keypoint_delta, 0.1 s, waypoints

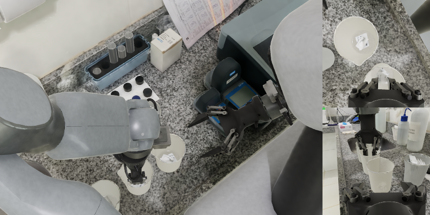R 87 931 420, -85 44 -28, -30 1 95, 89. L -60 970 335, 0 100 -1, 14 0 -99, 23. Camera 1016, 0 87 49, 100 0 0

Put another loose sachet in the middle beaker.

R500500500502500496499499505 L499500499504501490499500515
